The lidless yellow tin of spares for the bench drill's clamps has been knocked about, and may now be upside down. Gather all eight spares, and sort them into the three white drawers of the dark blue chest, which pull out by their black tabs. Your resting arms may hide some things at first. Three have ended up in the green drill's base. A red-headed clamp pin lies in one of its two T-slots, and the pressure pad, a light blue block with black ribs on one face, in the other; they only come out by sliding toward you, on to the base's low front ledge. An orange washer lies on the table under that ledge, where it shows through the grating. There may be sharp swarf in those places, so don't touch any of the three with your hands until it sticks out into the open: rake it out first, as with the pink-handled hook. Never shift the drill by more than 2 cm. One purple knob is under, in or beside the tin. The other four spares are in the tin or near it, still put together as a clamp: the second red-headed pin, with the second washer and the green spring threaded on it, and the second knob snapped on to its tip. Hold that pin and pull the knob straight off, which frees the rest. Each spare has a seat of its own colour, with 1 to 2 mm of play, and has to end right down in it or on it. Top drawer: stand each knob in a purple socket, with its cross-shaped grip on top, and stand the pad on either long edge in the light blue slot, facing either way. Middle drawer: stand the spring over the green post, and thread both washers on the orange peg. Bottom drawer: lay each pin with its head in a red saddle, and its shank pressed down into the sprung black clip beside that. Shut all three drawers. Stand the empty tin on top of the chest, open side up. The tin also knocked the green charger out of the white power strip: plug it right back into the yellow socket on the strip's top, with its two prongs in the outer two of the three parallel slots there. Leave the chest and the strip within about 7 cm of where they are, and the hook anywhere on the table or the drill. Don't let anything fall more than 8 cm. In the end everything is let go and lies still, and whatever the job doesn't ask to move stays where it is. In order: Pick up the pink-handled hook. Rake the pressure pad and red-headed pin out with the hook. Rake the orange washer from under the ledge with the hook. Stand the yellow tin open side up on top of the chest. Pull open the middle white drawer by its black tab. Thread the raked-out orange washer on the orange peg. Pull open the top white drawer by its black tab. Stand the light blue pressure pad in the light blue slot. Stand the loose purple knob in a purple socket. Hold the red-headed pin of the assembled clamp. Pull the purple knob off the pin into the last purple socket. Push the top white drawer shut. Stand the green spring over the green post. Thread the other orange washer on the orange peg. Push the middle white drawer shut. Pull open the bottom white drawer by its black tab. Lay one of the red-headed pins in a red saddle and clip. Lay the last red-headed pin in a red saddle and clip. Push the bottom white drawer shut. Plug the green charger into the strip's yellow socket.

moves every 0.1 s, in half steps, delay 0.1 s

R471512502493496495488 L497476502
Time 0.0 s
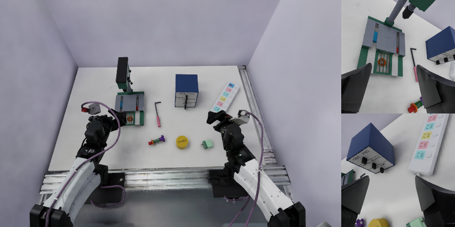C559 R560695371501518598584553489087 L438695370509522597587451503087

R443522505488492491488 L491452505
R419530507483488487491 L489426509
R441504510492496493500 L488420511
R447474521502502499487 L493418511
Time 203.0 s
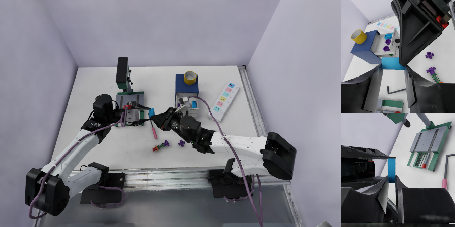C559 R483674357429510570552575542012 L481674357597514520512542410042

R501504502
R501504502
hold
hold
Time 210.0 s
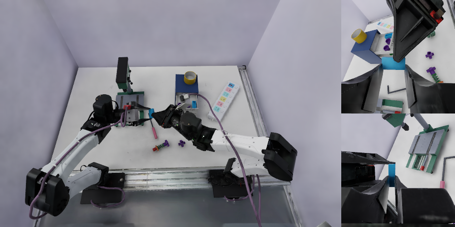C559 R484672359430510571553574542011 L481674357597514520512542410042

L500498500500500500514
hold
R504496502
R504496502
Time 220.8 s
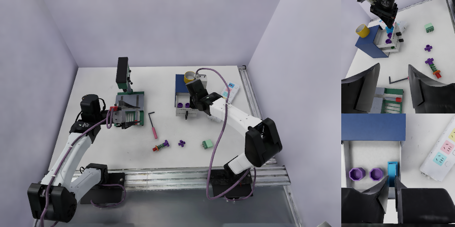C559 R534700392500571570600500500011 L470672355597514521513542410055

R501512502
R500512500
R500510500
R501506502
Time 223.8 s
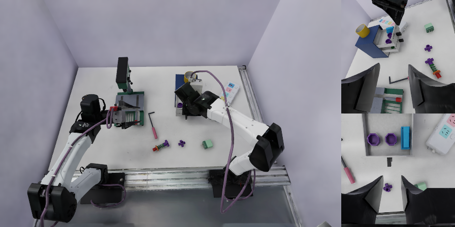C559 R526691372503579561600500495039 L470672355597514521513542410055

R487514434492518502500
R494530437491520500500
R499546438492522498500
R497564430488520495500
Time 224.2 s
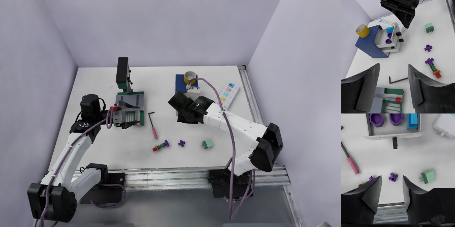C559 R521694362503582557599503490039 L470672355597514521513542410055

R500556440490516494500
R503560448492516493500
R502566451493516495500
R499576445493516495500
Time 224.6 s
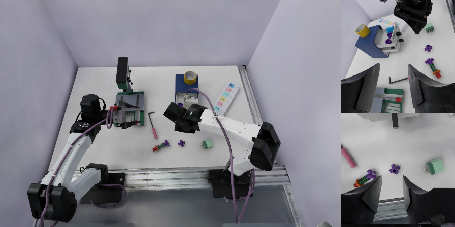C559 R519702354506585552599502486039 L470672355597514521513542410055

R497566458495514496500
R496556468497512499500
R496546477498512501500
R499544478500510500500
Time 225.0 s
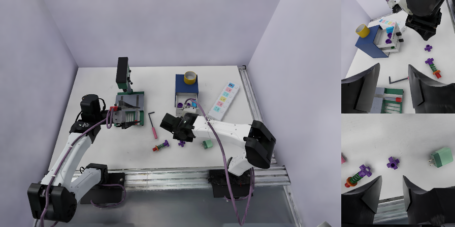C559 R518712348509586550598500482039 L470672355597514521513542410055

R499542478499508498500
R500538479499506498500
R502530483
R503526485
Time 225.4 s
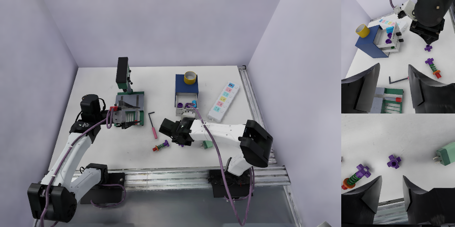C559 R517717346509587549598501480039 L470672355597514521513542410055

R504526484
R506526483498504497500
R508526482497504495500
R509520483497504495500
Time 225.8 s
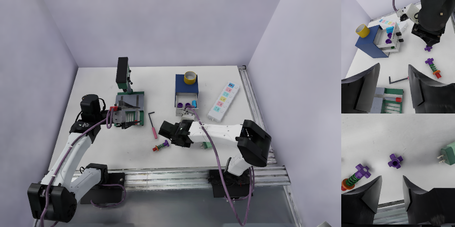C559 R516719345509587549598502479039 L470672355597514521513542410055

R508516486497502495500
R510512485
R511510487
R513510486497502495500
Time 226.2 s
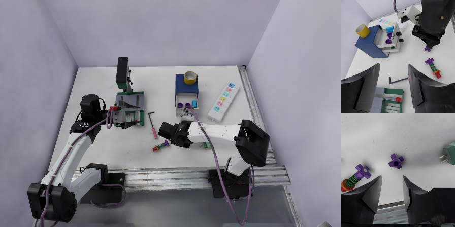C559 R516720345509587549598502479039 L470672355597514521513542410055

R514510485497502495500
R513510486497502495500
R510506490
R507502496
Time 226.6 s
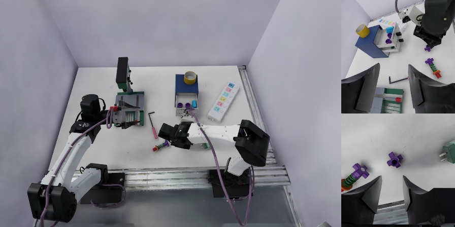C559 R516721344509587548598502478039 L470672355597514521513542410055

R506500499
R506500499
hold
hold
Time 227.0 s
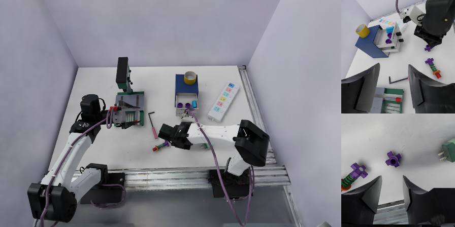C559 R517721344510587548597501478039 L470672355597514521513542410055

hold
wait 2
R502512512
R505524520
R505532525
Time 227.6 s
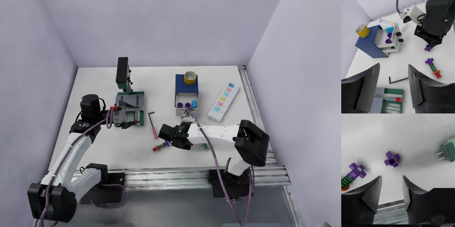C559 R518723343512587547597499478039 L470672355597514521513542410055

R501530530
R494520526
R490514522502496503500
R489514520502496503500
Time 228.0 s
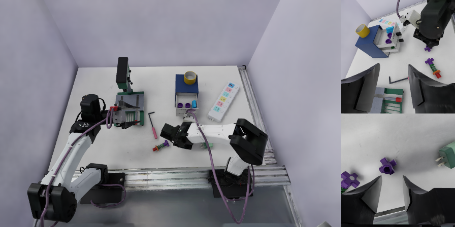C559 R520727346513587547597498477039 L470672355597514521513542410055

R492516518
R495518519
R495516519
R493514520
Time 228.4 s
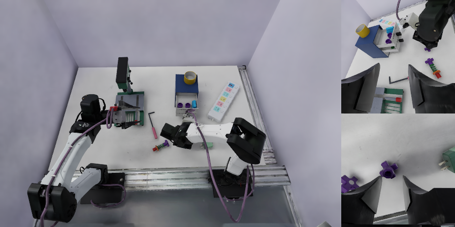C559 R520729347513587547597498477039 L470672355597514521513542410055

R493510516
R494506513
R493502511
R494500510
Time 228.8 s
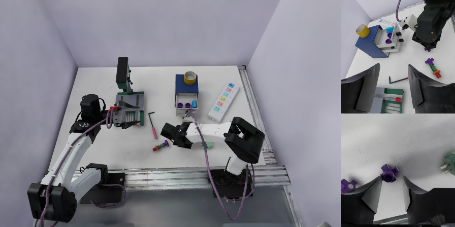C559 R520730348513587548597498477039 L470672355597514521513542410055

R493500508
R493500508
R495500507
R496500505
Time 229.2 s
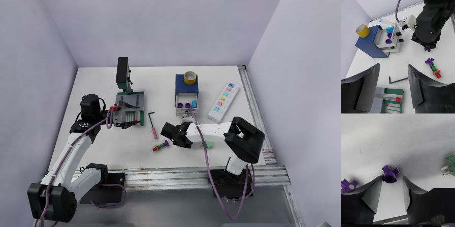C559 R519730349512587548597499478039 L470672355597514521513542410055

R498500504
hold
hold
hold
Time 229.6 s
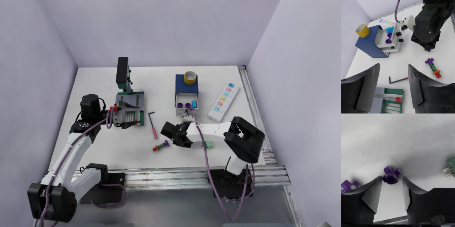C559 R519730349511587548598499478039 L470672355597514521513542410055

hold
R500500500500500500461
R500500500500500500461
R500500500500500500473
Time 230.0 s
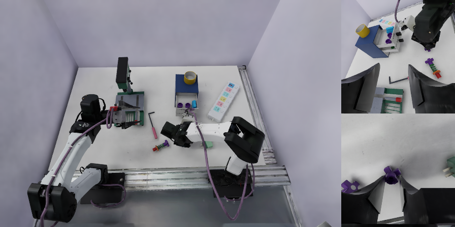C559 R519730349511587548598500479018 L470672355597514521513542410055

R500500500500500500483
R500500500500500500483
R500500500500500500483
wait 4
R500476500 L506502499513504499500
R500452500 L514502497530508499500
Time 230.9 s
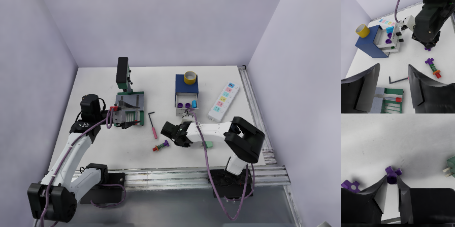C559 R519730349511587548598500479018 L470672355597514521513543411055

R492430502495496512490 L519504496543512499500
R482406508492492523490 L520500495554514497500
R468398513490486538490 L521492497560514496500
R463402512486480545490 L521488497562514495500
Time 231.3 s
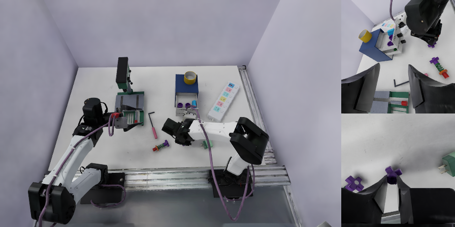C559 R519723350506589544598504479018 L472675355598510519509558419055

R458416508483476547490 L522484494564516496500
R455420505482472549490 L522482494564516496500
R447416507481470552490 L522484494564516496500
R441408510484470557490 L522490494563516497500
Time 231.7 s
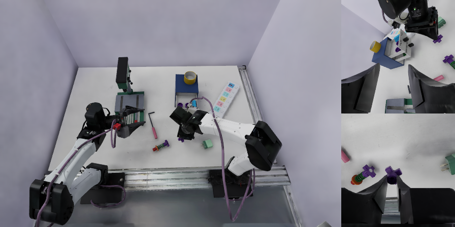C559 R517716351487593533597520484018 L475674354599504514506577437055

R437402511487470558490 L521492493564516496500
R436402509488470560490 L521494493563514497500
R438400508489470562490 L521494493563514497500
R439396510489470562490 L521490493564514496500
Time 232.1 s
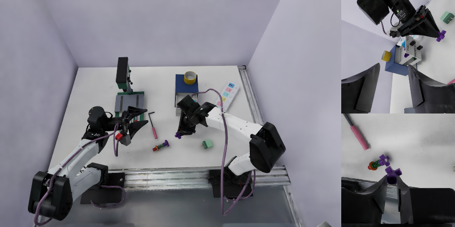C559 R513708353464591521591539488018 L478676354600501508503591458055

R440394509490470563490 L520490491564514496500
R440392509490468563490 L520492491564514496500
R441398506489468562490 L519492489564514496500
R443402505488468560490 L519492489564514496500
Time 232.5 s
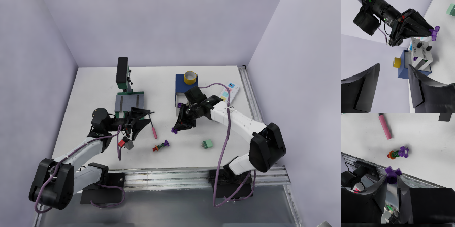C559 R508698355442581510580559490018 L481676354600498501502599483055

R445402504486468561490 L518494487564514496500
R447396505487470562490 L520496486563514497500
R458412503494476550490 L514496488546510497500
R462414501495476549490 L513498490542510497500
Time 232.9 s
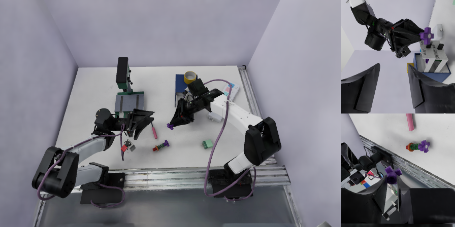C559 R503690357426567497567573489018 L484676353600498494503600510055

R465416499498478545490 L511496491539508496500
R465416504498478545490 L512500493537508497500
R472428504501482538490 L510498494529506498500
R476430502502484536490 L507496496520504498500
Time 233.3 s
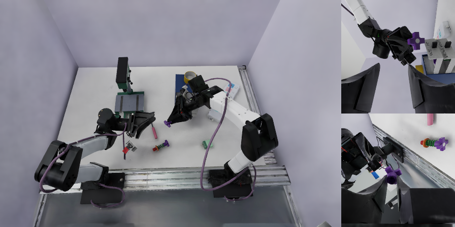C559 R500685357418556489557581488018 L485676353600498490504597525055

R478434501503484533490 L503494498512502498500
R478434501502486531490 L503494498508502498500
R477436504502486531490 L504496500
R479436503502486531490
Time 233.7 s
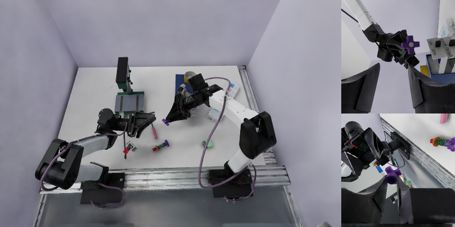C559 R498682357414549484551585489018 L485676352599498490505595529055

R481434504499488531490
R484440504501490527490
R488444502501492522490
R489450501504492519490
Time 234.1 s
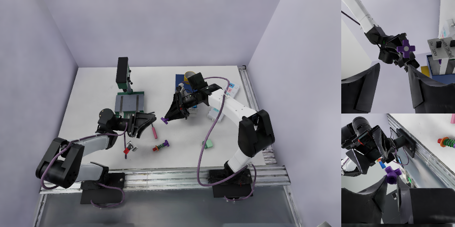C559 R497680357412543482546588489018 L486676352599498489506595530055

R489452501503494517490
R489456501504494516490
R491456500503494514490
R493462499505494513490
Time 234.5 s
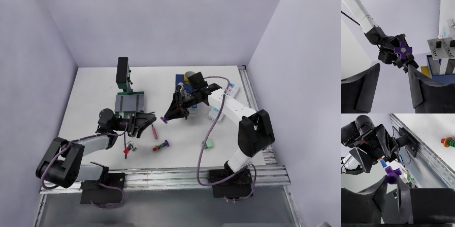C559 R496677358411541481543590489018 L486676352599498489506595530055

R496472500503496510490
R499488498
hold
hold
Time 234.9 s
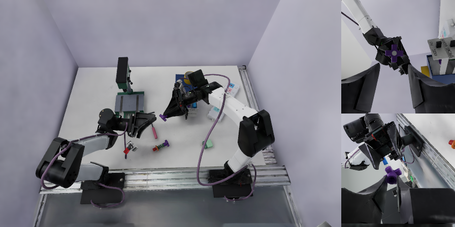C559 R495674358409537479539592491018 L486676352599498489506595530055

hold
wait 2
L515498498498498501500
L529498498497496502500
L537498497497494502500
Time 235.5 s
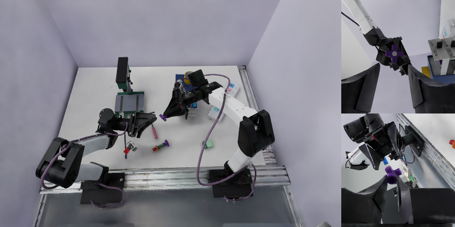C559 R495674358409536479539592491018 L488675351599498487506595530055

L524498505497490502500
L518500511497488502500
L514500513498488501500
L517498509498490501500
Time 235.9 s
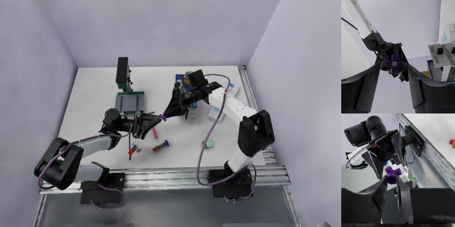C559 R495674358409536479539592491018 L492675350599498488505596529055

L512498509500492500500
L510498510500492500500
L511498512500492500500
L515500510498494501500
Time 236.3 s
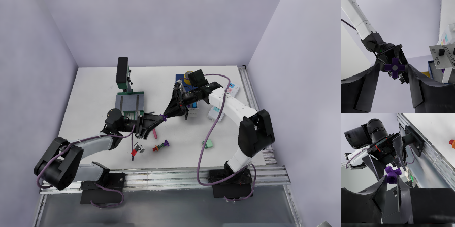C559 R495674358409536479539592491018 L494675350599498489505596529055

L514502508498494501500
L508504509498494501500
L501504511498494501500
L499504510498494501500
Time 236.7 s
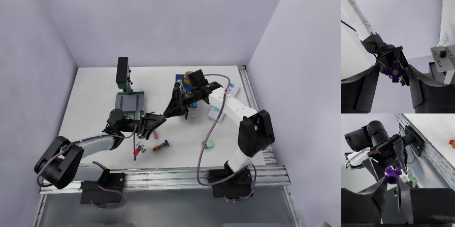C559 R495674358409536479539592491018 L496675350599498489505596529055

L499502510
L499502510
L498502508
L499502505
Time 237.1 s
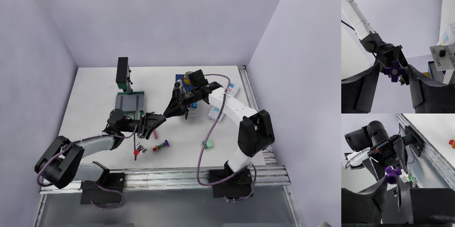C559 R495674358409537480539592491018 L496675351600498491504596529055

hold
hold
hold
hold
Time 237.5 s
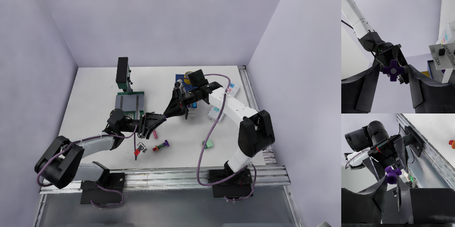C559 R495674358409537480539592491018 L496675351600499491504596528055

hold
L501500497500500500460
L501500497500500500460
L500500500500500500460
L500500500500500500463
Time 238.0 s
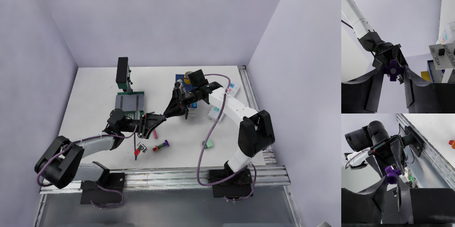C559 R495674358409537480539592491018 L496675351600499491504596528037

L500500500500500500463
L500500500500500500463
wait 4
R499502498499500498514
R499502498499500498513
R499502498499500498512
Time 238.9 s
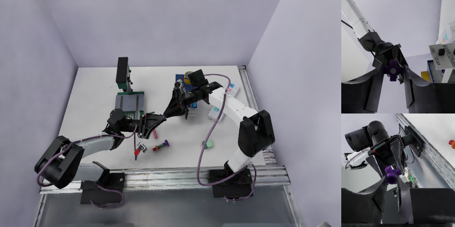C559 R496674358409537480539591491029 L496675351600499491504596528037

hold
hold
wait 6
R519490505
R540482509
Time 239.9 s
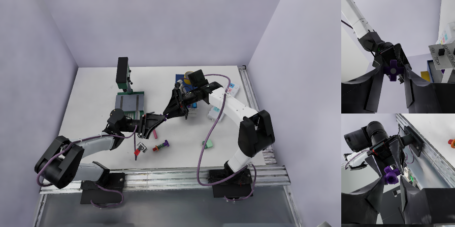C559 R496674357410538480540591490030 L496675351600499491504596528037

R558474513
R567464517
R573486507503508505500
R575514494499520507500
